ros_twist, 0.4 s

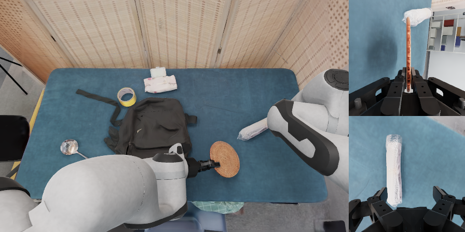R 532 -389 199, 7 -12 -99, -84 -55 1, 79. L 359 -138 115, 23 -85 -47, 13 -46 88, 7. Camera 216 2 888, 41 5 -91, 10 -99 -1

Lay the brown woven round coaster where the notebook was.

right_twist: {linear: {x: 0.000, y: 0.000, z: 0.000}, angular: {x: 0.00, y: 0.00, z: 0.00}}
right_gripper: {position: 0.079}
left_twist: {linear: {x: 0.000, y: 0.000, z: -0.060}, angular: {x: 0.00, y: 0.00, z: 0.00}}
left_gripper: {position: 0.000}
